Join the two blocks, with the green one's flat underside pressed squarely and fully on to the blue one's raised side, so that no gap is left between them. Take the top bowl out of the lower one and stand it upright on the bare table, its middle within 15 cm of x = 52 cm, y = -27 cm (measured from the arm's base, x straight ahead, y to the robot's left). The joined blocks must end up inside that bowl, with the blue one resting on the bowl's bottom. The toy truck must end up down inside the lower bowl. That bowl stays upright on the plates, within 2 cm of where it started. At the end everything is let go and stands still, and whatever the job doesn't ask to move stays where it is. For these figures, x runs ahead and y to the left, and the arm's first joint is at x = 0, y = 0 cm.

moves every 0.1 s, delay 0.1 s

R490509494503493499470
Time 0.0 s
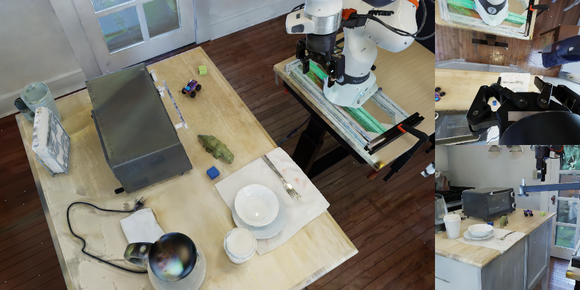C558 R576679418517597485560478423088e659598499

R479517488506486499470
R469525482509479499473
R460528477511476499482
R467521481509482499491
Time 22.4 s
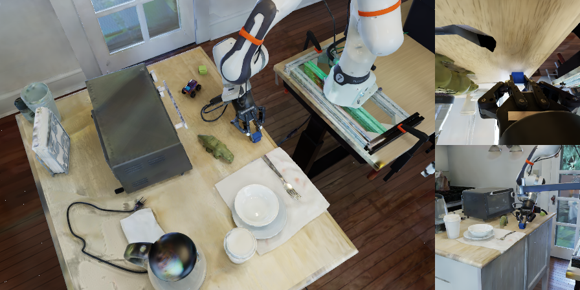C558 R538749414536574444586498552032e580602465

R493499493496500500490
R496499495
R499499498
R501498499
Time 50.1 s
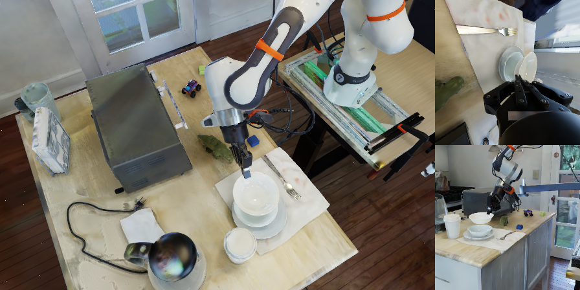C558 R526726364527574438529433432003e587600448

hold
hold
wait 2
R497495514500502500497
R494490528499504500497
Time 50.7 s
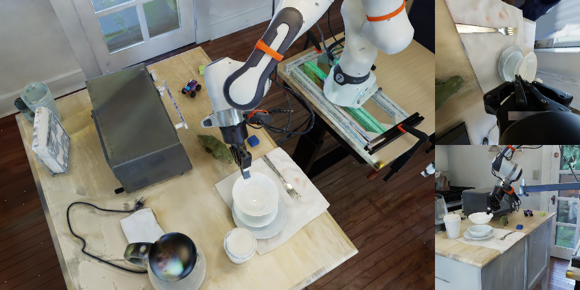C558 R526726364527574438529433432003e587601448

R492486540499506500497
R496485536498505500497
R499486541498505500497
R501489544498504501497
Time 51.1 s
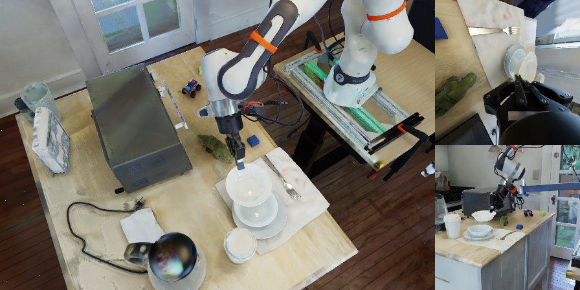C558 R522725371525574437525432430003e587600450

R500492549498504501497
R502493541498502501497
R502493542498502501497
R501494543498503502497
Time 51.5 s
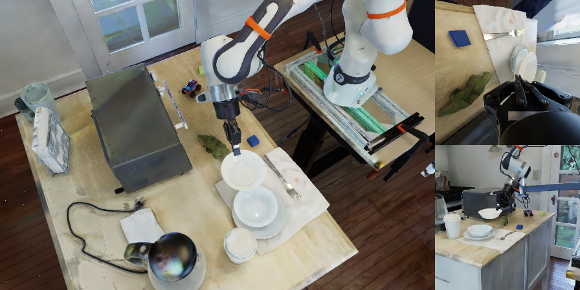C558 R519724384522573435521432430003e589597455

R500494548498503502497
R502494539498502502497
R502494541498502501497
R501494542499502501497
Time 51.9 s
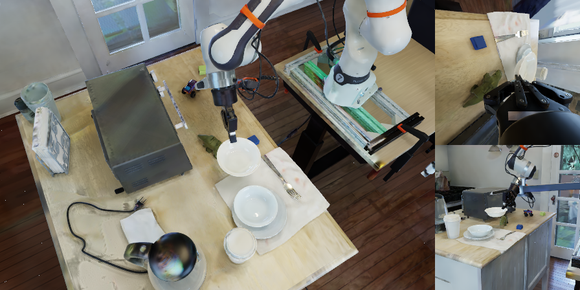C558 R516723395519572433518431430003e590596459

R500495548499503501497
R502495540
R503495542499501501497
R503495544500501501497
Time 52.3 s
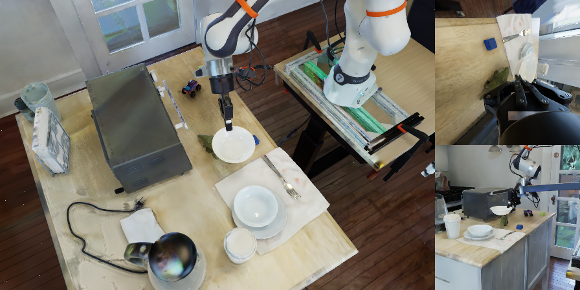C558 R513723407516571431514429431003e590596462

R502496549500501501497
R504496541
R504496542500500501497
R504497543500500501497
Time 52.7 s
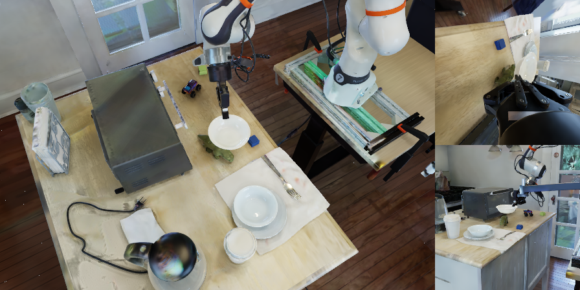C558 R510723418513570430511429431003e589596465

R502497548500501501497
R503497539
R502497541500500501497
R501497542500500501497
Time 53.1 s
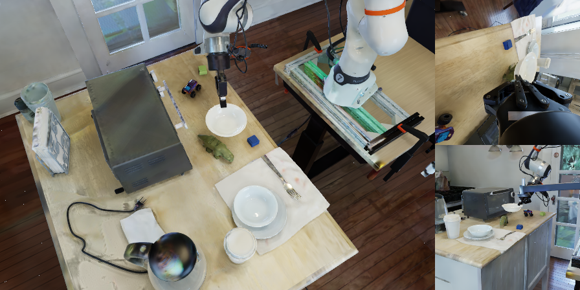C558 R509723430511569429509428431003e589596468

R498497547500501501497
R499498539
R498502540500500501497
R497506541500500500497
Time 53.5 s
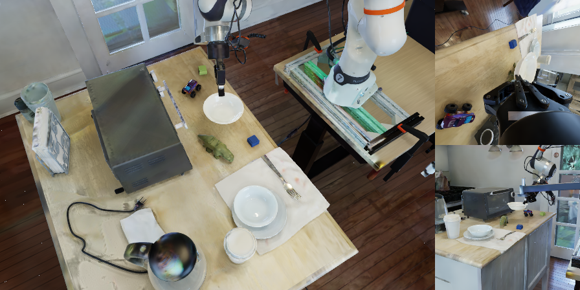C558 R507721442507569428507427432003e589596471

R495510546500501500497
R497509538
R498521531
R500532524500499500497
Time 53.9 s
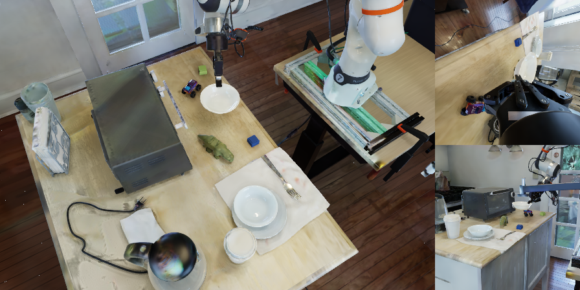C558 R505723453504568427504427432003e586597474

R500539520
R500532515
R498530510499500500497
R497526506
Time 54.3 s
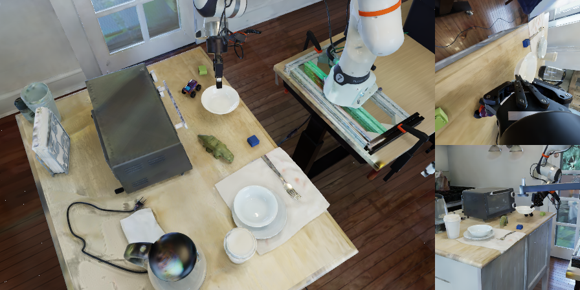C558 R505731458505569427503427432003e581601475

R497523505
R497521504
R497519504
R497516504e492507508
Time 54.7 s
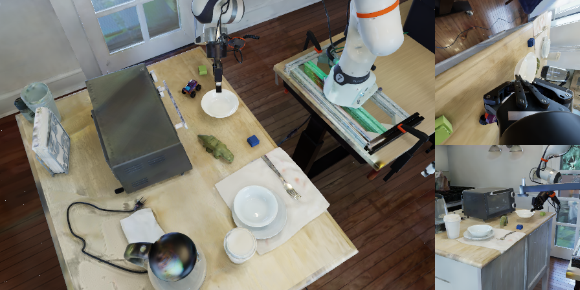C558 R505738459506568427502427432003e575605475

R498514503e494506508
R498513503
R498514503501500503497
R497514503501501503497
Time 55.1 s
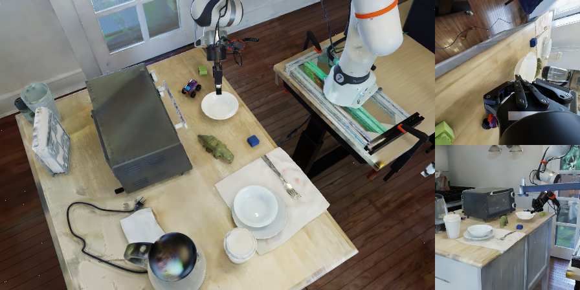C558 R505741459507567426502426433003e573607476

R497512502501501503497
R498509502
R498507503
R498505503
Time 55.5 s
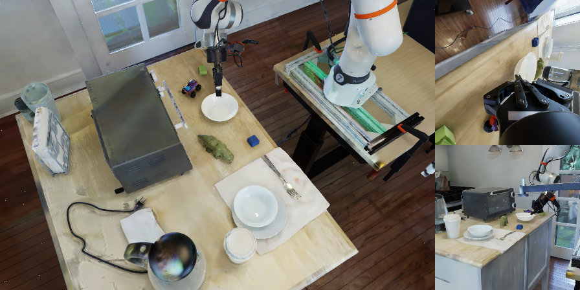C558 R505743459506567426502426433003e572608476

R497505503
R498505503
R499504502
R500503501
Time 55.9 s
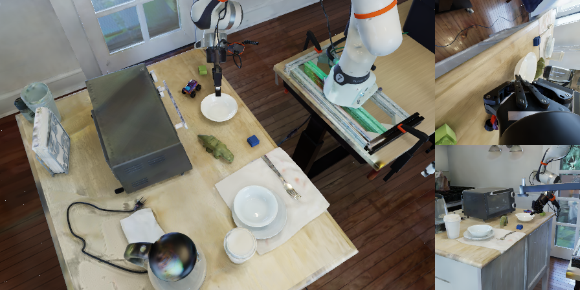C558 R504744459505568427503426432003e572608476

hold
hold
R502500499
R502499500
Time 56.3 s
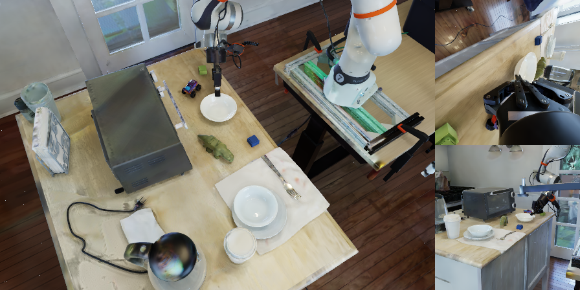C558 R504745460504568427504427432003e571608477

R502499500
R502499500
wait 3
R500498500
R500498500500500500540
R500498500500500500540
R500497500500500500540
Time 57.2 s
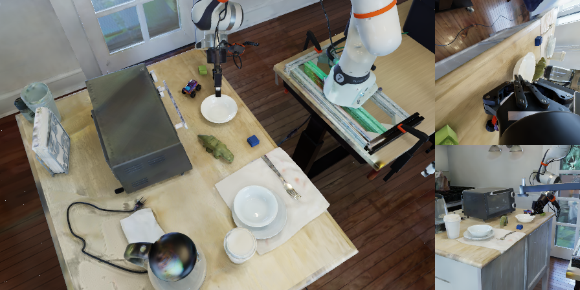C558 R504745460504568427504427432010e572608477

R501498500500500500540
R500484511501499500531
R499469522502498500523
R493458524507493500514
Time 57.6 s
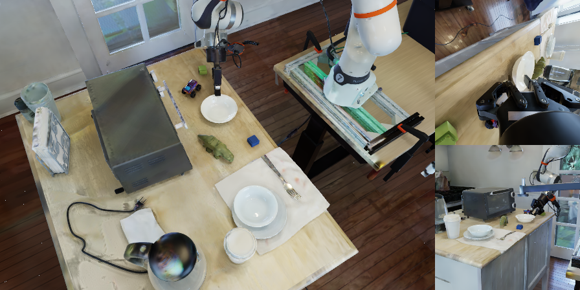C558 R503743461503568427505427432045e573607477

R489451521511488500506
R484459513515484501500
R482472506517481503500
R483487502519480504500
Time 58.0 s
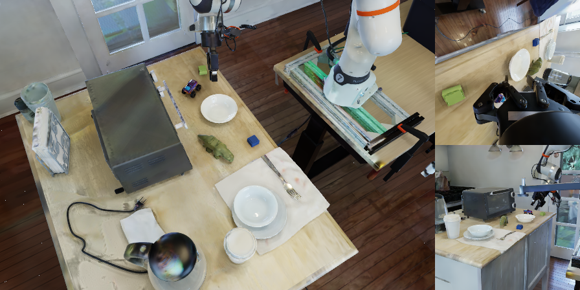C558 R499731467507575435516435426055e579602477

R482499504520480504500
R481505507521481505500
R479506509521481506500
R478506510521481507500
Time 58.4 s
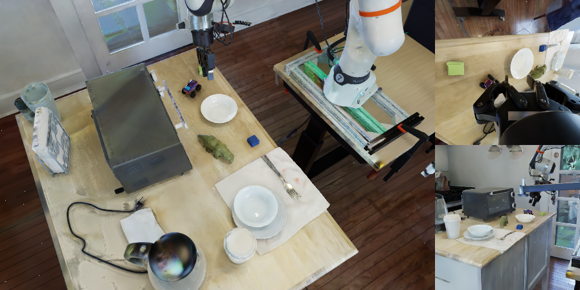C558 R495727466512586451535450421055e581601473

R477506511521481507500
R477506511521480508500
R476507511521480508500
R475508510521480509500
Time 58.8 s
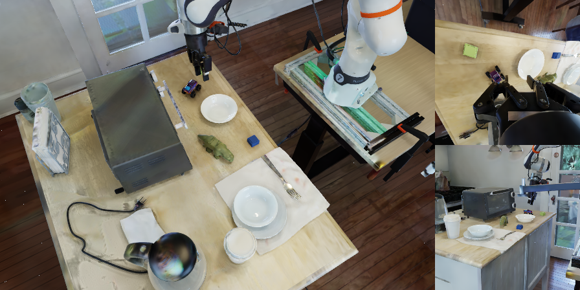C558 R489728467511595470554469422055e581601469

R475509510520481509500
R480509509516485506500
R483512510513488504500
R485514511510490503500
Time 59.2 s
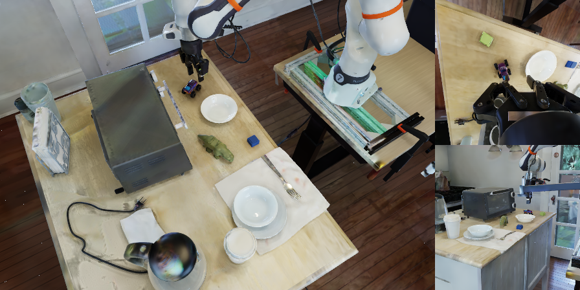C558 R483728468506599486568486428055e581601465

R485515511509491503500
R486514510509492503500
R486514509509492503500
R486513508509492503500
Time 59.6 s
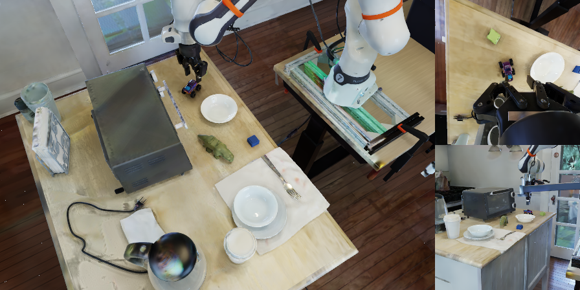C558 R481730469503600492573493433055e580602464

R487512507508493503500
R490511507507494502500
R493509507506496501500
R494508507505497500500
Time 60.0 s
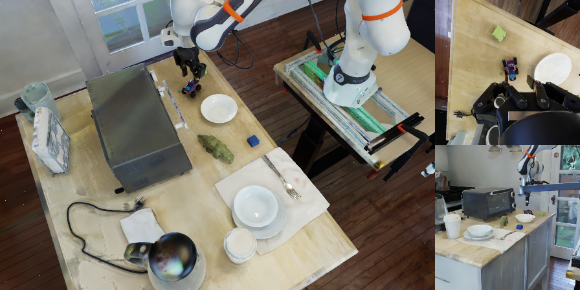C558 R479732469500600496576497435055e579603463

R495507507505497499500
R495507507505497499500
R495506505504498500500
R494504502
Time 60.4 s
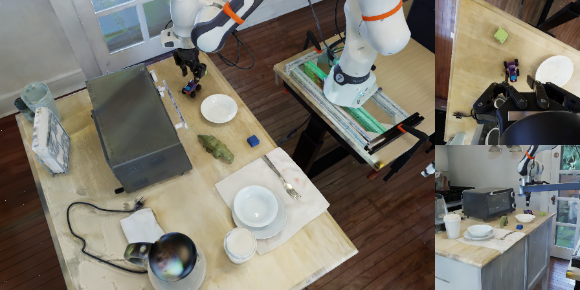C558 R479733470500600499578499437055e578603462

R495502501
R497500501
hold
hold
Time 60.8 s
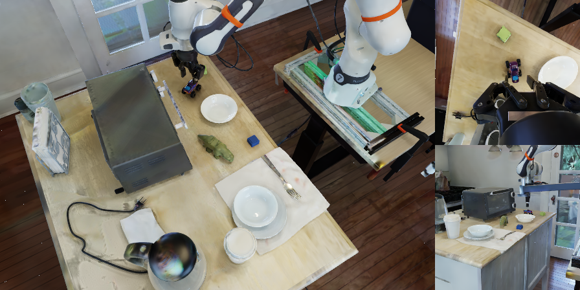C558 R477734471500600500579500438055e577604462

hold
R502499499
R502499499
R502499499
R502499499
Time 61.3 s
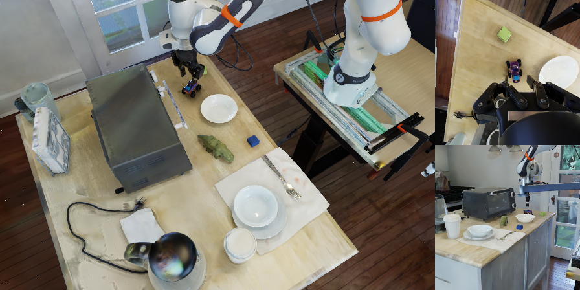C558 R477734471500600501578501438055e577604462

R502499499
R502499499
R502499499
R501508500499494499500
R501517502499489499500
R501517502499489499500
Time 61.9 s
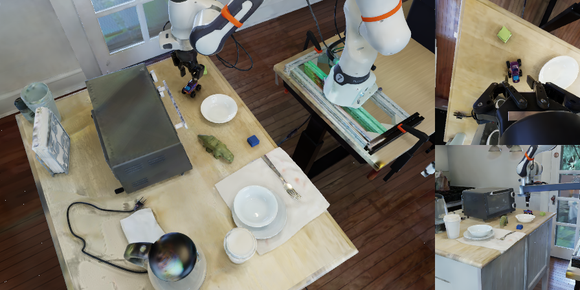C558 R477734471500600501579500439055e576605462

R500521503499490500500
R497521503499492501500
R496520503499493501500
R496518503499494501500
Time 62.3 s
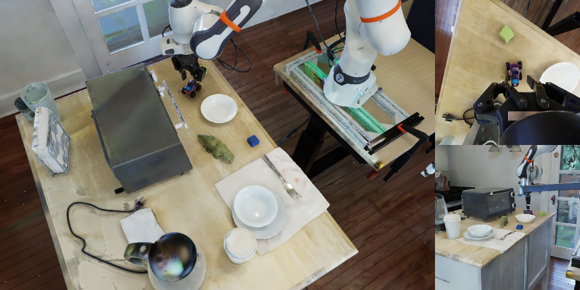C558 R478739472502600501584499445055e575606461

R496516502498495501500
R495514501498496502500
R494514501498497502500
R494514500498498502500
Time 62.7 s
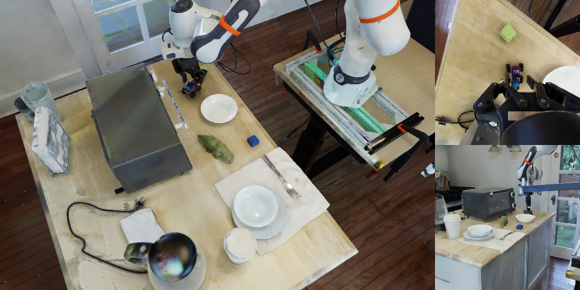C558 R478742472502600502586499448055e573608461

R495513500498498502500
R495510500498499502500
R495507500497499501500
R495505500497499501500
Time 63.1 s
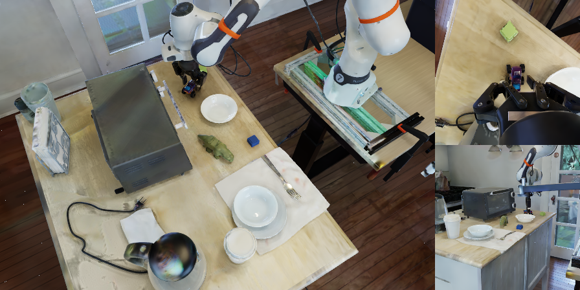C558 R478745472502600502586500449055e572609461

R495504499497499502500
R495504499497499502500
R495504499497499501500
R497504499
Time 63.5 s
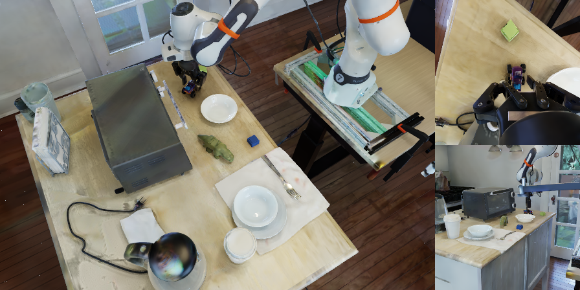C558 R478745472501600501586500449055e571609461

R497502499
R498501499
hold
hold
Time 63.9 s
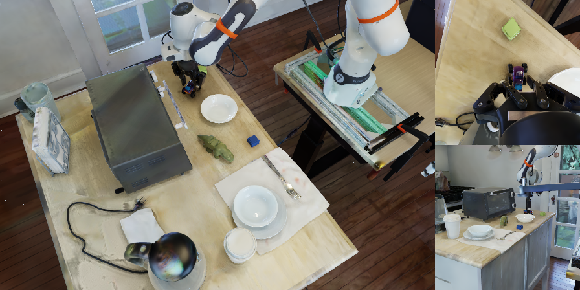C558 R477746472501600500586499450055e570610462

hold
hold
hold
R501500500500500500460
R501500500500500500460
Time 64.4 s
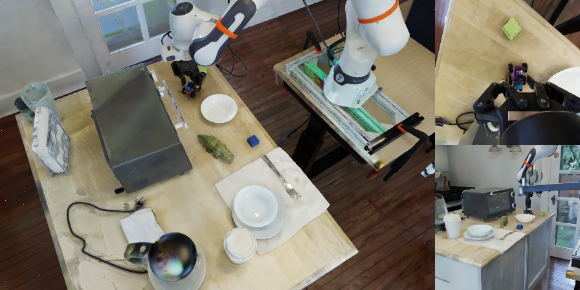C558 R477746472501600500586499450053e570610462

R501500500500500500460
R501500500500500500460
R501500500500500500466
R501500500500500500467
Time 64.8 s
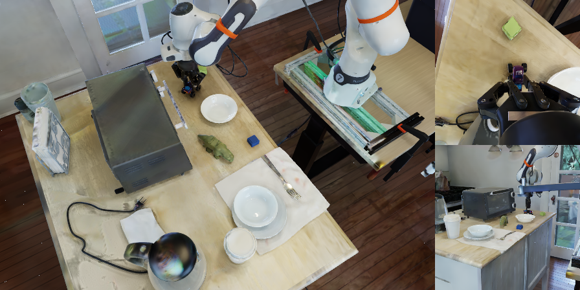C558 R477746472501600500586499450033e571610462

R501500500500500500467
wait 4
R501475499
R502451498
R508432486
R516421475
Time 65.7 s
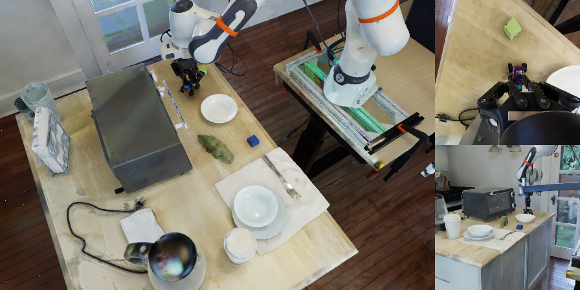C558 R476742471499600499586500450033e573608462

R524437465
R531459460502501498490
R536480460503501497490
R532492472504502497490
